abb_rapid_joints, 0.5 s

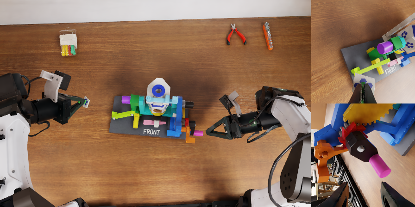R joints -11 97 56 -74 -58 -46, 235 -151 136, -5 87 -48, 32 -45 -84, 35. L joints 20 83 66 -55 48 36, 323 238 199, 43 -64 -64, -49 -76 43, 3. Camera 33 35 906, 36 -2 -93, -4 -100 1
T_ROB_R: MoveAbsJ [-11.1,96.7,56.1,-74.0,-57.5,-45.8], vmax, fine, tool0;
T_ROB_R: g_MoveTo 35.0;
T_ROB_L: MoveAbsJ [20.3,83.4,65.7,-55.2,48.4,36.2], vmax, fine, tool0;
T_ROB_L: g_MoveTo 3.0;

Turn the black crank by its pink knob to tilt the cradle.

T_ROB_R: g_MoveTo 36.0;
T_ROB_L: MoveAbsJ [19.0,79.6,61.5,-53.0,51.7,35.4], vmax, fine, tool0;
T_ROB_L: g_MoveTo 0.0;
